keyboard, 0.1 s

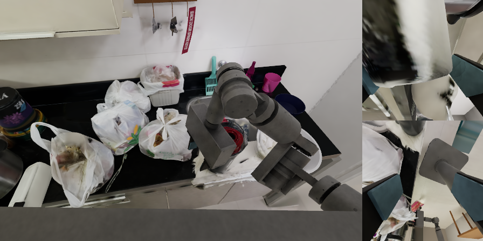R 61 473 255, -12 99 -6, 42 0 -91, 69. L -550 697 153, -9 0 100, 1 -100 0, 82. Base. Camera 954, 1 77 64, 100 -1 0

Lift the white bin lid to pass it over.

R> x1 L> w1
